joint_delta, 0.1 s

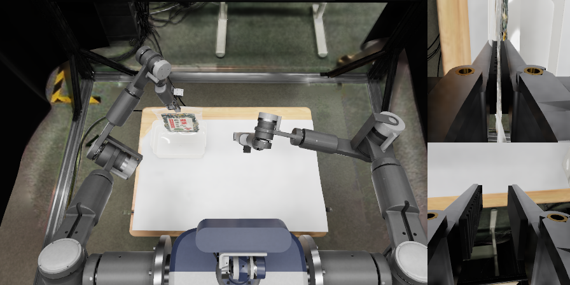R joints -18 84 13 -92 43 90 -99, 530 -60 169, 50 10 -86, 0 99 12, 21. L joints -148 -92 128 -71 -42 110 45, 616 194 235, 4 -18 -98, -100 1 -4, 2. Camera -47 39 1350, 42 1 -91, 0 -100 -1

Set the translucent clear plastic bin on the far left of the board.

R500500500500500500500501 L499498501515501494506498
